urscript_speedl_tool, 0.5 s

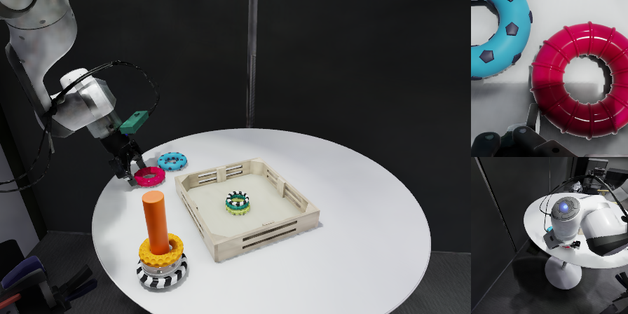R -289 524 816, 42 90 -5, -7 -3 -100, 88. Camera 533, 0 48 88, 100 -1 0

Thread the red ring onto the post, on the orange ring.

speedl(in_tool([0.002, -0.001, 0.001, -0.01, 0.00, 0.00]), a=5)
rq_move(0)
